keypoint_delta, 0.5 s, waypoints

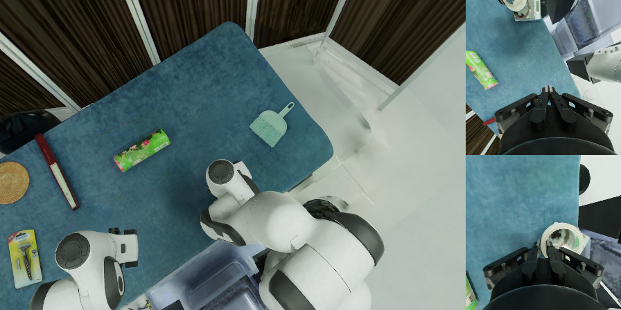R -27 1240 197, 1 100 -1, 50 -1 -86, 12. L -315 1059 0, 0 100 0, 11 0 -99, 1. Camera 1313, 0 97 26, 100 0 0

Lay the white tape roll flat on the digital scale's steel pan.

R496512482505501490492501510 L500500500500500504501500495
